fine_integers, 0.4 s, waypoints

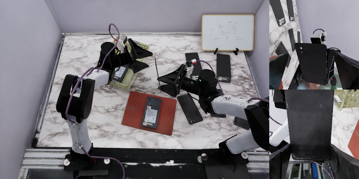R 287 -37 198, 50 86 -9, 2 -11 -99, 75. L 411 20 207, 36 -93 -8, -7 -12 99, 92. Camera -155 76 940, 49 0 -87, -3 -100 -2
28742,-3716,19823,-16365,3729,-4491,7531,41058,1965,20730,16530,2139,3581,9185

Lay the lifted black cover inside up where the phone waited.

30671,-5504,19804,-19163,2127,-5174,6138,39813,3241,20001,19421,1340,3944,9240
